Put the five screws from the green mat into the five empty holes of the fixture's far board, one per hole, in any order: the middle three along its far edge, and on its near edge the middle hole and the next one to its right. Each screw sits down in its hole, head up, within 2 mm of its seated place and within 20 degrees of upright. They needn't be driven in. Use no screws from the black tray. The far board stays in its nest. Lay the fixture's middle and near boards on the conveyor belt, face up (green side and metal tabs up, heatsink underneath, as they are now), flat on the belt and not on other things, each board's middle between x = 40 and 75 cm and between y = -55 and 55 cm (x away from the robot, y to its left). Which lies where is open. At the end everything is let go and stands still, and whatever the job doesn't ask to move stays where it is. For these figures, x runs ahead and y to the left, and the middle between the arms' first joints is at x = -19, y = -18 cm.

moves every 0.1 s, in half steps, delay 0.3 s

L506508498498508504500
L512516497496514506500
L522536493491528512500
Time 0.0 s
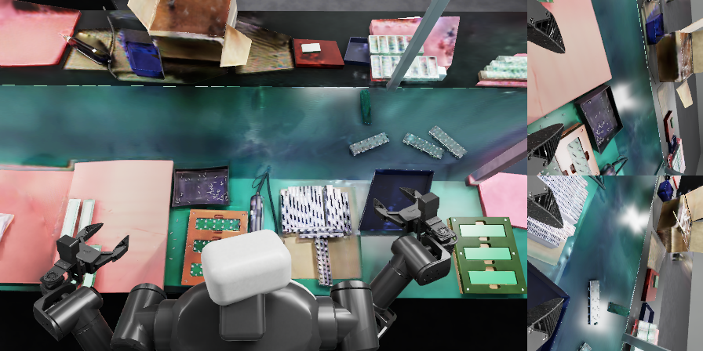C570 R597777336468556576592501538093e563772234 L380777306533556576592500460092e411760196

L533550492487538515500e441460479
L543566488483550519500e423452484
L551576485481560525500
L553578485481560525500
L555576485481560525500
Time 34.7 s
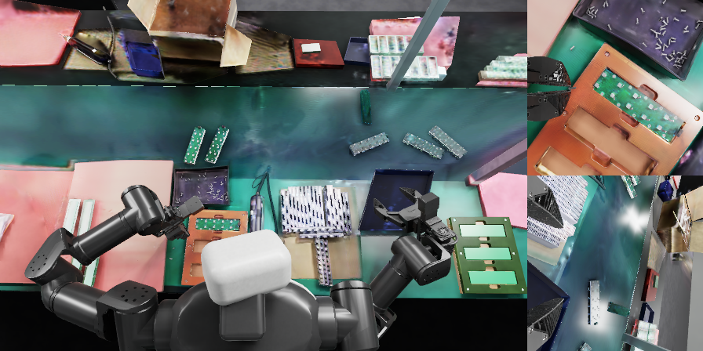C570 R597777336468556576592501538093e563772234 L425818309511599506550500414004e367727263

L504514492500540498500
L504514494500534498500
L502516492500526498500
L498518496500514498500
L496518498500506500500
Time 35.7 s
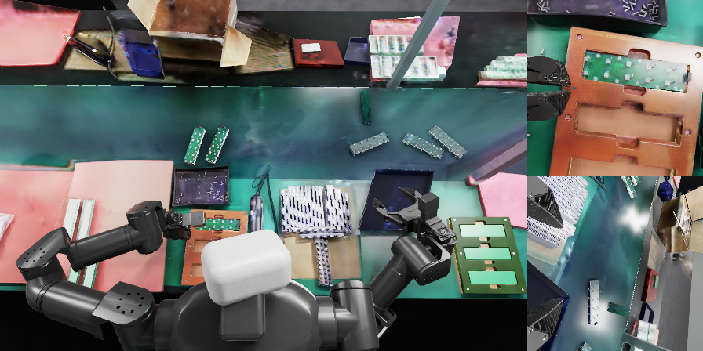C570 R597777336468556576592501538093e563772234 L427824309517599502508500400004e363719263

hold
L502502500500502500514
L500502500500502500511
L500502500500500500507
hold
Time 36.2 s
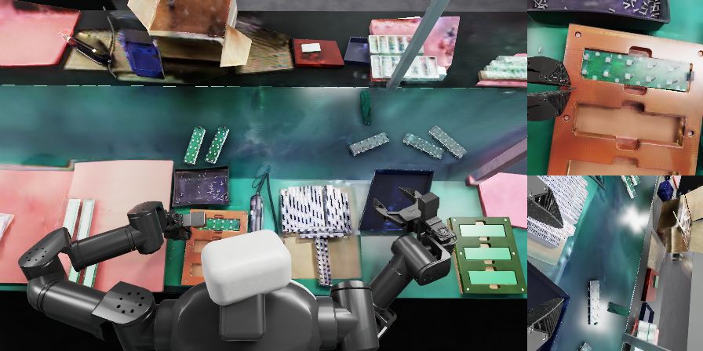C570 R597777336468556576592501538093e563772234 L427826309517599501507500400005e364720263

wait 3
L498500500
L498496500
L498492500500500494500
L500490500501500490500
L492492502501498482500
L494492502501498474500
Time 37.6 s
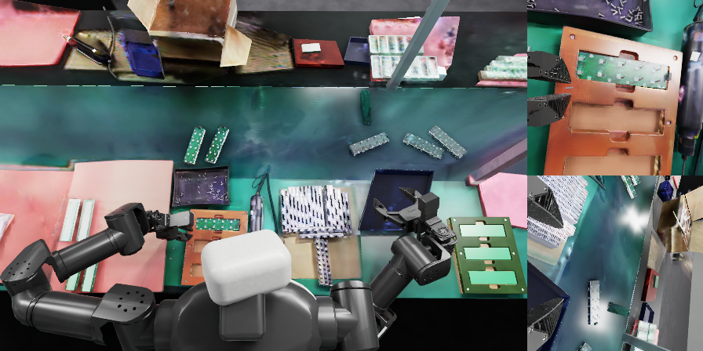C570 R597777336468556576592501538093e563772234 L429823309541591503506500400013e359715254

L480508497502498466500
L484508495500498464500
L490506495500498462500
L488510495500498462500
L488510493500500462500
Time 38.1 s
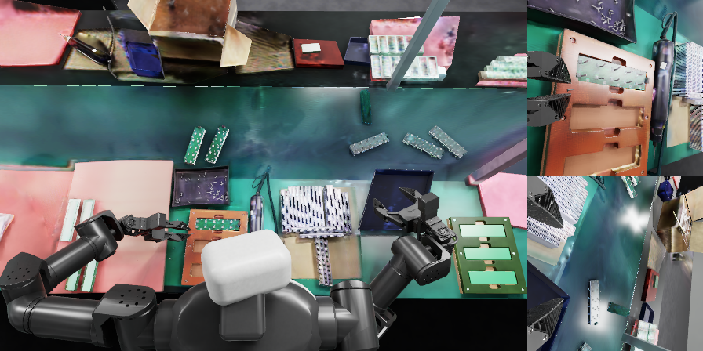C570 R597777336468556576592501538093e563772234 L427822310570572505507501400013e359716250

L488512493502500464500
L490512493502500466500e556602507
L494512496502500470500e560598501
L496508502501498474500
L498508500501498484500
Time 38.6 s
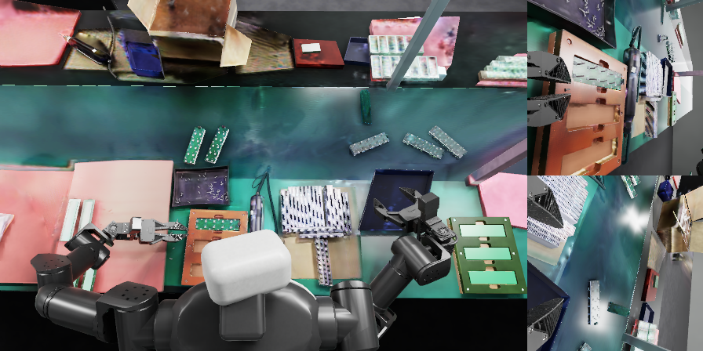C570 R597777336468556576592501538093e563772234 L426821309591541506507500400013e366732255

L500506502501498490500
hold
hold
hold
hold
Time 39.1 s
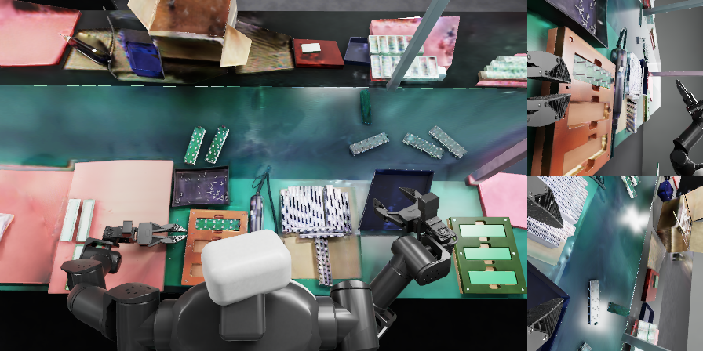C570 R597777336468556576592501538093e563772234 L425822309597525507507499400013e378749256

hold
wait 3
L504500500500498500500
L506502500500494500500
L508506496500492500500
L510508495500490500500
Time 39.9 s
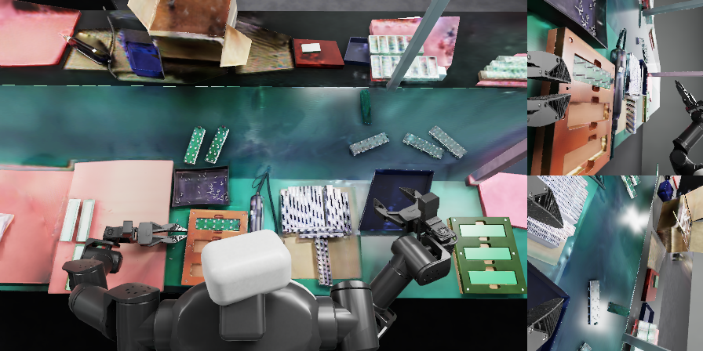C570 R597777336468556576592501538093e563772234 L425822309597524507508500400013e379749256

L512508495500492500500
L510508493
L508508496
L508508498
L506506498
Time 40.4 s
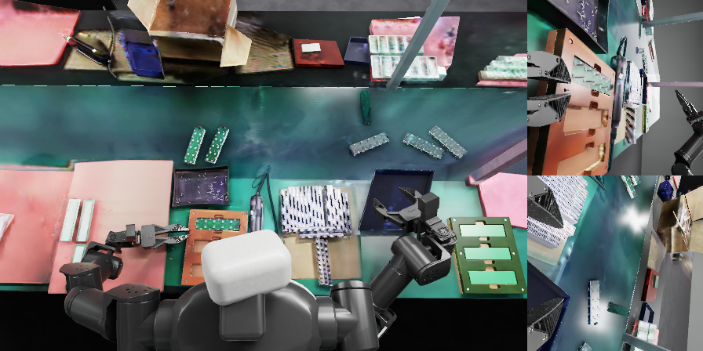C570 R597777336468556576592501538093e563772234 L427823309596524515515501401013e377748253

L504504498
L502504498
hold
hold
hold
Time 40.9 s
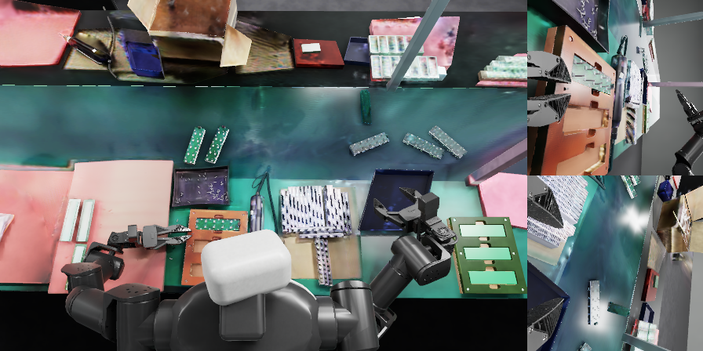C570 R597777336468556576592501538093e563772234 L429824309596524515515501401013e377749253

hold
hold
hold
L502502500
L502504500
L502502500
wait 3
L502502502
L504504502
L502504500
hold
hold
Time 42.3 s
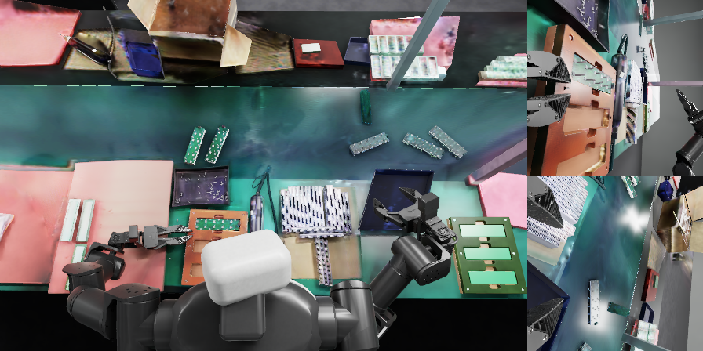C570 R597777336468556576592501538093e563772234 L429825309596524515515501401013e378749254

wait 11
L498502500
L498502500498498500487
L498502500498498500487
L498502496498500502493
L498502496
L498502496
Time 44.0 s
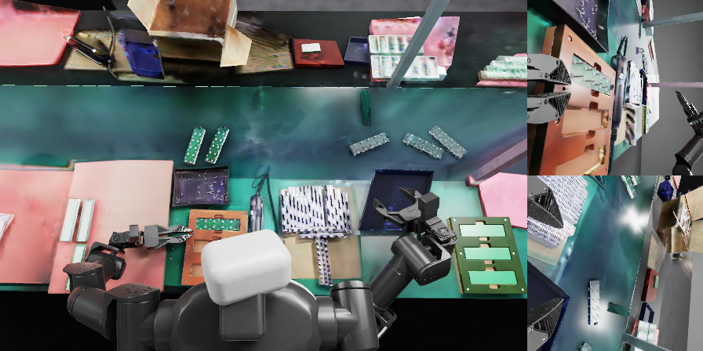C570 R597777336468556576592501538093e563772234 L430825310596524515516501401006e378750254

L498502498
hold
hold
hold
hold
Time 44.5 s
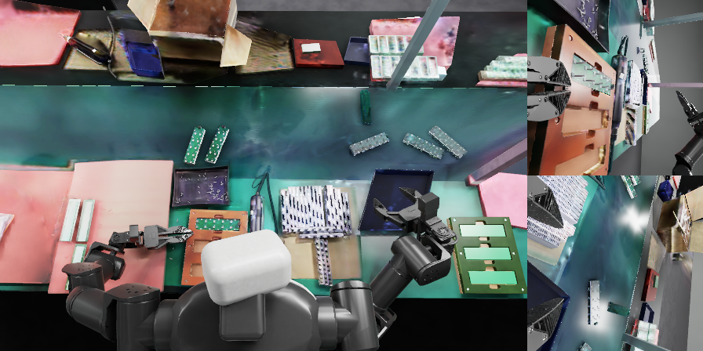C570 R597777336468556576592501538093e563772234 L430825310596524515516500401003e377749253

L498498498
L498494498
L500484500500502504497
L504476506502502506497
L507462510505504512497
L511454515505506518497
L515448521507508526497
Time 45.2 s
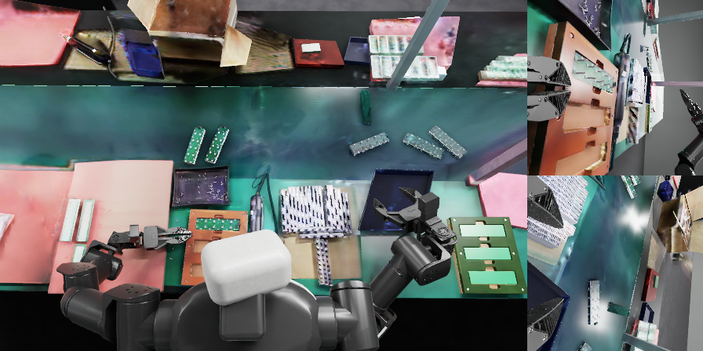C570 R597777336468556576592501538093e563772234 L429824308595528514515499401003e374744253

L521452523508510533497
L527454526508512533497
L531460528508512535497
L534464530508512536497
L534464530508512536497
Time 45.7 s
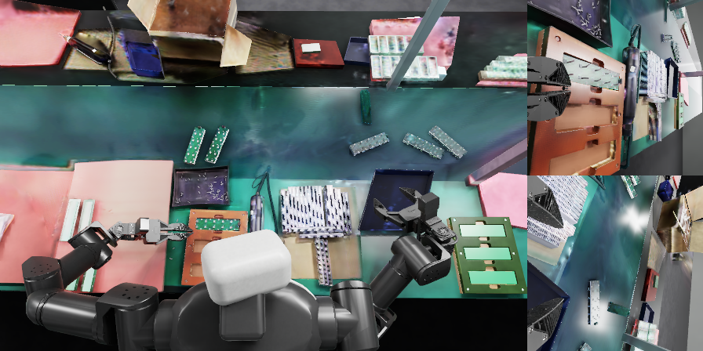C570 R597777336468556576592501538093e563772234 L431819310585552508507503400004e362725252

L537466528510514537497
L539470526508514536497
L541474526508514535497
L545478525508516535497
L545484523506516538497e533548560
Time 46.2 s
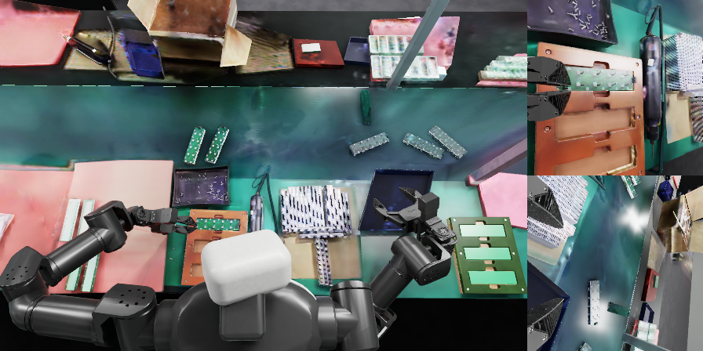C570 R597777336468556576592501538093e563772234 L434816314559581502495506400004e359715253

L549486523506518540497e548558575
L555490519506518538497
L549496517506518538497
L541504512504516534497
L534512508502514530497
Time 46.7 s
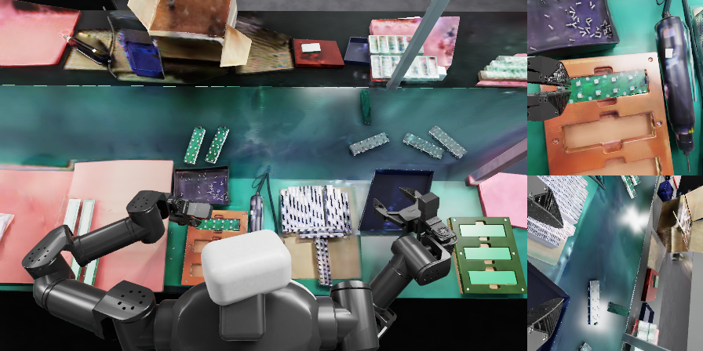C570 R597777336468556576592501538093e563772234 L439815320522598500480504402004e367723267

L522518507501510520497
L518520505501508512497
L508518504502504506497
L510514501
L506508502
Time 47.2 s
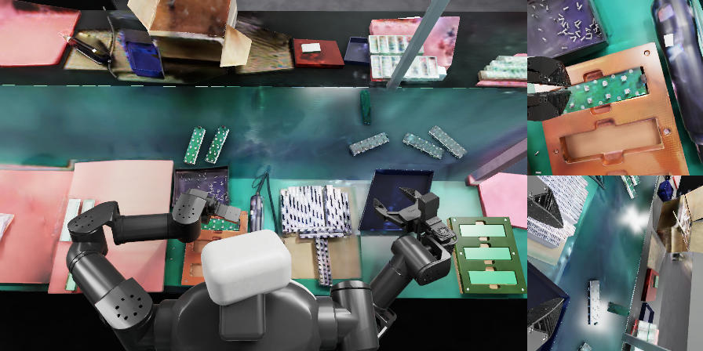C570 R597777336468556576592501538093e563772234 L445818322495600502470500405004e382729285

L508506500
L508502500
L510500501
L510498501
L510498501
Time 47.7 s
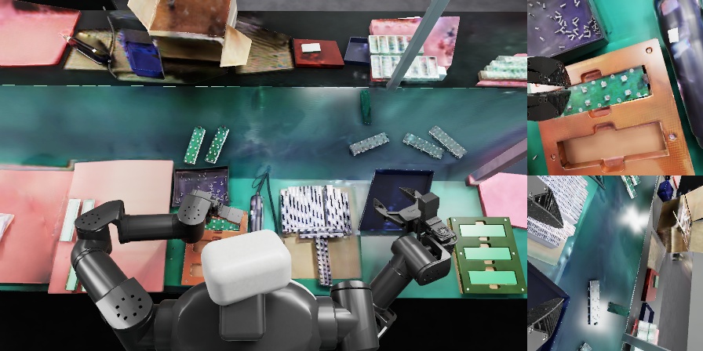C570 R597777336468556576592501538093e563772234 L444821323492600502470500405004e385730287

L508498498
L508498498
L506498498
L506498500
L504498500
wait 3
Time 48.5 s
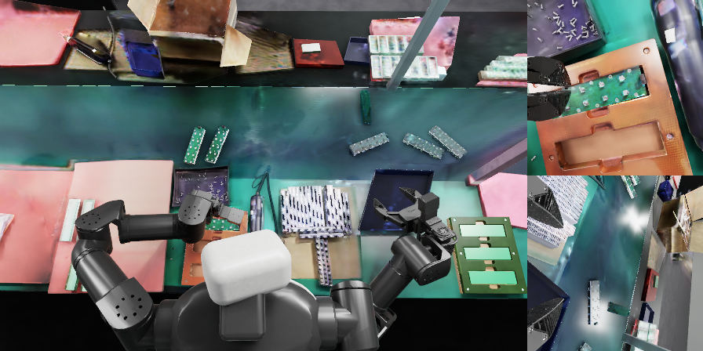C570 R597777336468556576592501538093e563772234 L445821323493600502469500405004e385730287

hold
L500506502
L502512502
L500514500
L498512500
L498510500
L498508500
L498504500
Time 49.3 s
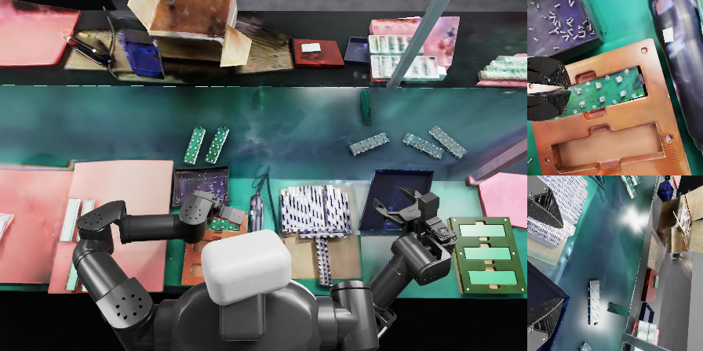C570 R597777336468556576592501538093e563772234 L446823323493600503468500405004e385731287

hold
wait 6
L498502502
L498504502
hold
L500502500
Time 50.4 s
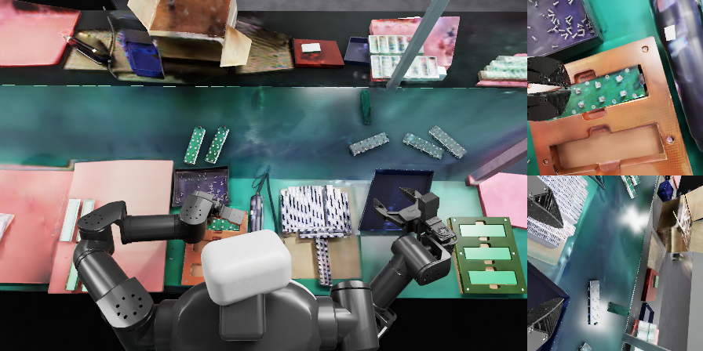C570 R597777336468556576592501538093e563772234 L446824323493600502469500405004e386732287

L500502500
L500504500
hold
L500504500
L500504500
L500506500
L500506500
L500506498
L500506498
L500506498
L500506498
L500506498
L500506498
L500506498
L500506498
L500506498
L500506498
L500506498
L500506498
L500506498
L500506498
L500500500
L498492500
L500490500
L502490502
L502496500
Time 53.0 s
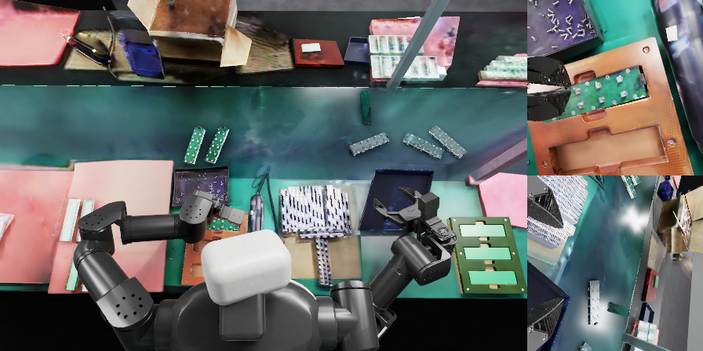C570 R597777336468556576592501538093e563772234 L446825323493600502469500405004e386732286

L502500500
L502502500
L502504500
hold
hold
hold
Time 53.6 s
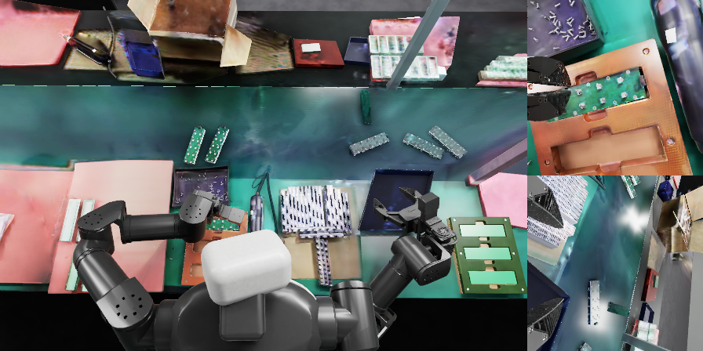C570 R597777336468556576592501538093e563772234 L446824324493600503469500405004e386731287

hold
L500502498
L500502496
L500502496
L500502498
L500502500
L500502500
L500502500
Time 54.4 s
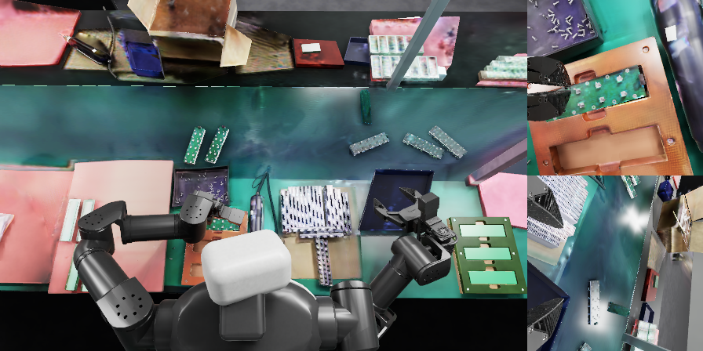C570 R597777336468556576592501538093e563772234 L446824323493600502469500405004e386732287

L500504500
hold
L500504502
L500504502
L500504500
L500504500
L500504500
L500504500
L500504500
L500504500
L500504500
L500504500
L500504500
L500504500
L500504500
L500504500
L500504500
L500504500
L500498500
L498492500
L498490502
L498488506
L498494506
L500500504
hold
L500504502
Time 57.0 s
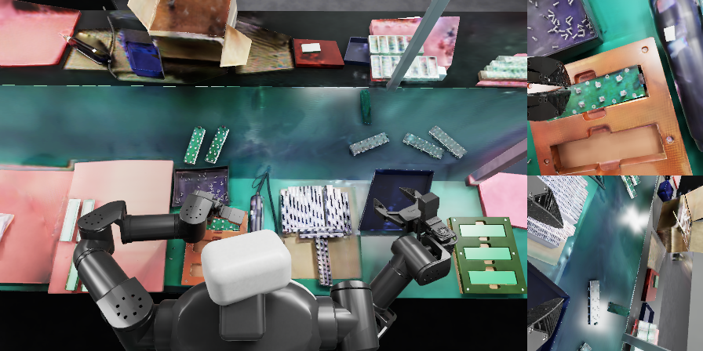C570 R597777336468556576592501538093e563772234 L446824323493600502469500405004e386731287

hold
hold
hold
hold
L500500500
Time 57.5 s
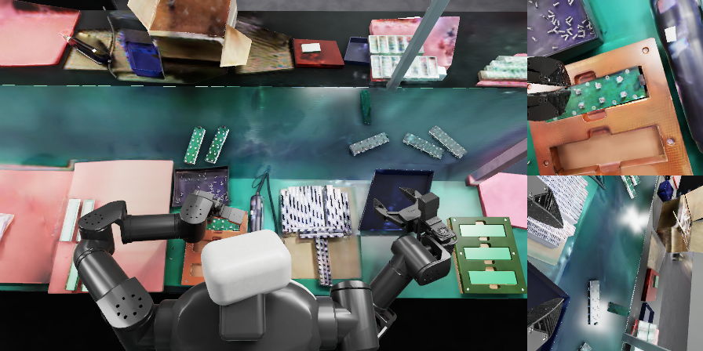C570 R597777336468556576592501538093e563772234 L446824323493600502469500405004e386732287

L502500498
L500502498
hold
hold
L500502500
hold
L500504500
hold
hold
hold
L500504500
L500504500
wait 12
L500498500
L498494500
L500490502
L498488504
L498494504
L498500502
L498502502
L498504502
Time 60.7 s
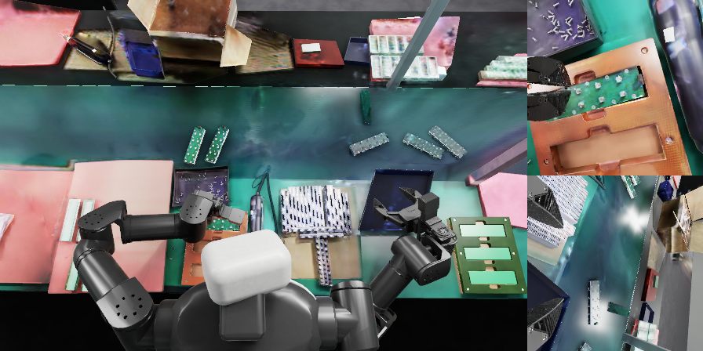C570 R597777336468556576592501538093e563772234 L446824323493600502469500405004e386731287

L498504500
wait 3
L500502498
hold
L500502498
L502504500
L502504500
L500504498
hold
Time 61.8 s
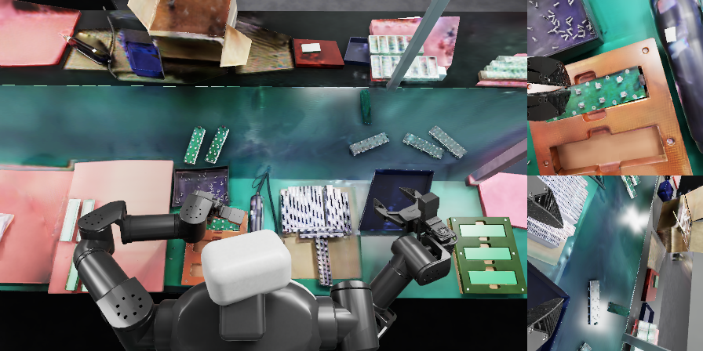C570 R597777336468556576592501538093e563772234 L446824323493600503469500405004e386732287

hold
L500502500
hold
L500502500
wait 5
L500502500
hold
hold
L500502500
hold
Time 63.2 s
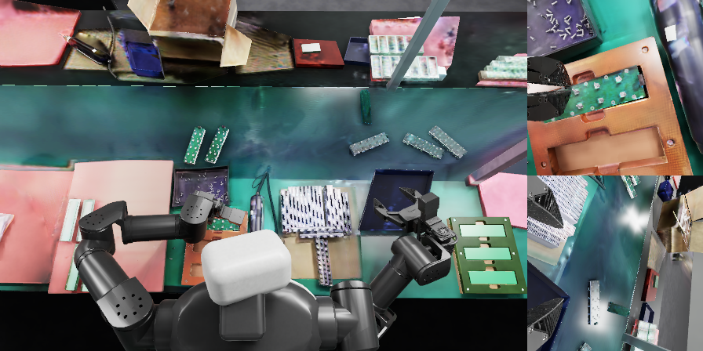C570 R597777336468556576592501538093e563772234 L446825323493600503469500405004e386732287

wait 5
L500502500
hold
L500502500500500500514
L500502500500500500505
hold
L500500500
hold
hold
hold
L500494500
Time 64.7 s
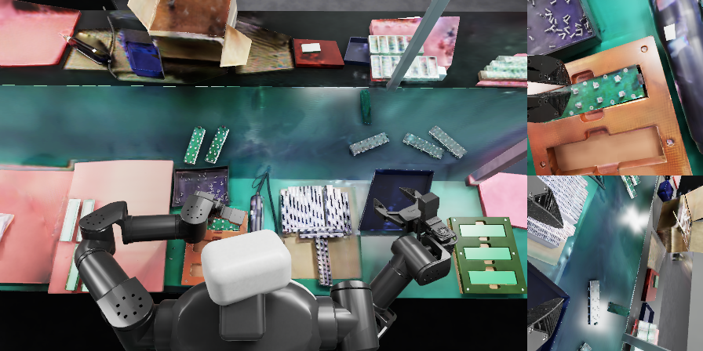C570 R597777336468556576592501538093e563772234 L446825323493600502469500405006e386732287

L500490500
L502472502
L500458502
L500456506
L500464504
L498480504
